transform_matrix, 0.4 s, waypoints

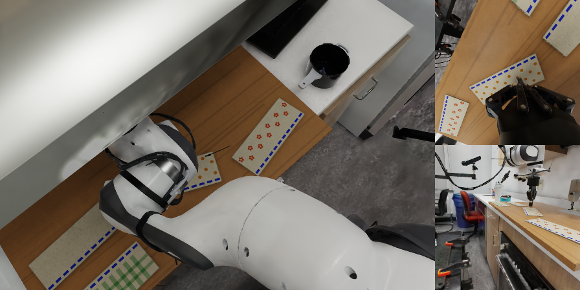R 609 86 80, -1 -1 -100, 80 60 -1, 0. Camera 325 141 907, 28 -26 -93, -68 -73 0
matrix: -0.595 0.804 -0.006 0.609 0.804 0.595 -0.006 0.086 -0.001 -0.008 -1.000 0.080; gripper: 0.000

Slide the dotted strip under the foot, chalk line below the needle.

matrix: -0.596 0.803 -0.003 0.608 0.803 0.596 -0.004 0.085 -0.001 -0.005 -1.000 0.069
